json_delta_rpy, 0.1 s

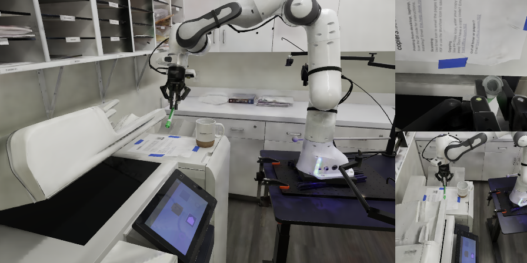R 604 -9 169, 6 34 -94, -99 15 0, 18. Camera 390 1055 454, 10 -93 -35, -99 -10 -1

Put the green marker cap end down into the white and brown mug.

{"arm": {"position": {"x": -9.0, "y": -4.1, "z": 4.3}, "rotation": {"roll": -2.1, "pitch": 0.4, "yaw": 0.0}, "grip": 0.00}}
